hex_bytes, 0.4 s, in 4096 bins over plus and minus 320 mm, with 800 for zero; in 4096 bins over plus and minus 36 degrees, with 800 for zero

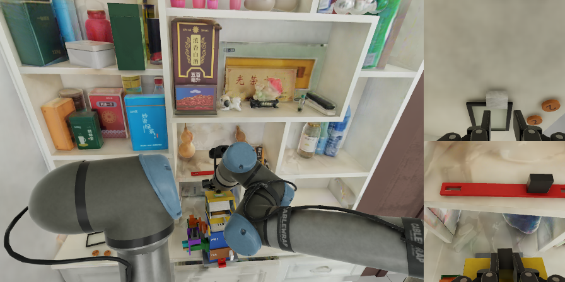R 42 551 625, -11 81 58, 98 0 19, 17. L -364 775 609, -54 82 -17, 31 0 -95, 27. Camera 817, 2 50 87, 100 -3 0

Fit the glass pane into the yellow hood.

800800800800800800FFF8117F581C800800800841
